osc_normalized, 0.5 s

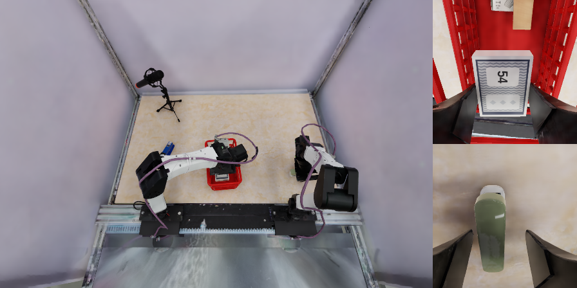R 187 -379 31, -8 -47 -88, -99 10 3, 69. L 178 23 105, 37 7 -93, 9 -100 -4, 63. Camera -159 18 973, 49 3 -87, 0 -100 -3

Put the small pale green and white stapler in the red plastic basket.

[0.000, -0.003, -0.017, 0.010, 0.006, 0.013, -0.55, -0.002, 0.004, -0.345, 0.004, 0.003, 0.001, 0.49]
